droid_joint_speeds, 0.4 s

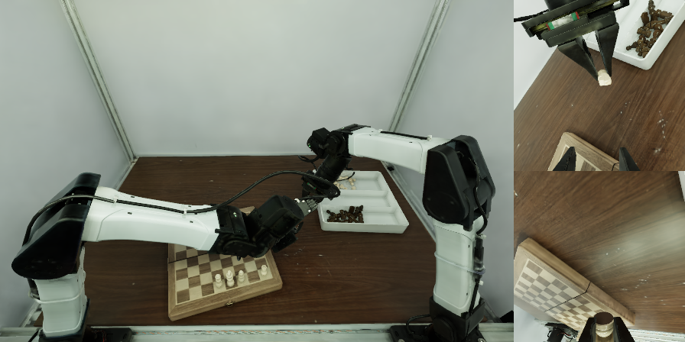R joints 29 115 97 -64 -25 63, 328 -138 116, -10 43 -90, -55 -77 -31, 16. L joints -75 111 81 -12 -38 10, 236 -66 161, 75 -40 -53, -66 -54 -52, 34. Camera -177 6 656, 78 0 -63, -1 -100 -1

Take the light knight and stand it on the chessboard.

[0.02, -0.02, -0.06, 0.07, -0.04, 0.07, 1.00, 0.03, 0.07, 0.00, 0.15, 0.01, 0.07, 0.63]
